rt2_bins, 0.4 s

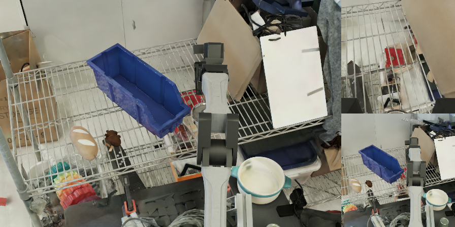R 614 -158 89, 69 -11 -72, -15 -99 2, 32. Camera -358 177 1116, 65 -15 -74, -22 -98 0

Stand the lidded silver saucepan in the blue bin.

0 138 127 105 127 118 128 146
